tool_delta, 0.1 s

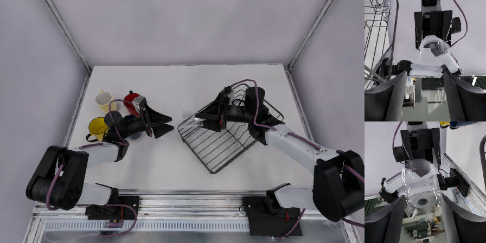R 47 609 365, -96 17 23, 16 99 -7, 51. L -63 631 365, 94 -4 35, -6 -100 4, 52. Camera 858, -2 86 50, 100 3 0

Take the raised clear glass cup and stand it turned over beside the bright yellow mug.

R497491503504497497460 L499502500500500502501
